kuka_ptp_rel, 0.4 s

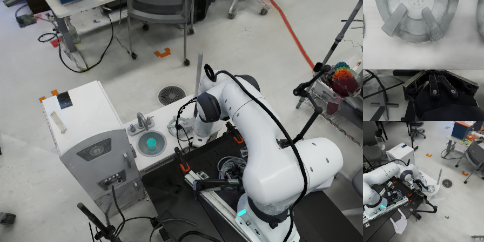R joints -3 90 -10 -70 -145 198 -39, 472 -44 -37, 9 1 -100, 5 -100 0, 0. Camera -112 362 1240, 51 -26 -82, -45 -89 0

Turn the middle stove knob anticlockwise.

PTP_REL {A1 -0.40, A2 -12.84, A3 1.70, A4 -15.26, A5 -1.51, A6 -2.90, A7 -0.99}
GRIP(40.4)
